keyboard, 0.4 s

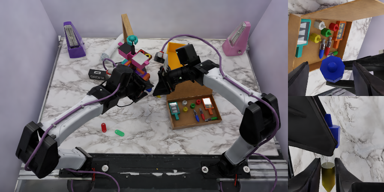R 58 748 455, -86 51 -2, 24 44 86, 13. L 24 744 464, 53 58 62, 50 -80 33, 44. Camera 936, 1 87 50, 100 -1 0

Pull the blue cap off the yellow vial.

R> x13 L> x1
